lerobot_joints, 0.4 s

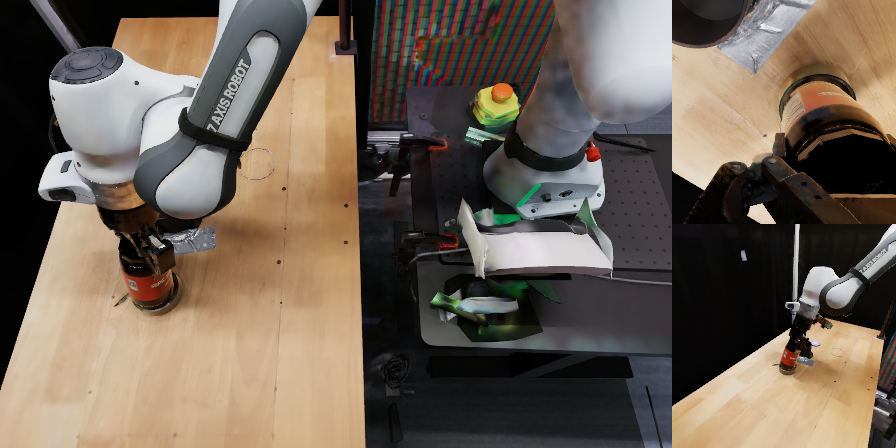R joints -1 32 21 -109 0 153 -39, 646 246 109, 16 24 -96, -80 59 2, 70. Camera 322 485 745, 3 -45 -89, -100 -6 -1
{"j1.pos": -0.6, "j2.pos": 32.4, "j3.pos": 20.6, "j4.pos": -108.5, "j5.pos": 0.4, "j6.pos": 153.0, "j7.pos": -39.0, "grip.pos": 80}

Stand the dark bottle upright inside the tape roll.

{"j1.pos": 6.4, "j2.pos": 34.1, "j3.pos": 14.8, "j4.pos": -102.1, "j5.pos": -5.2, "j6.pos": 143.2, "j7.pos": -33.2, "grip.pos": 35}
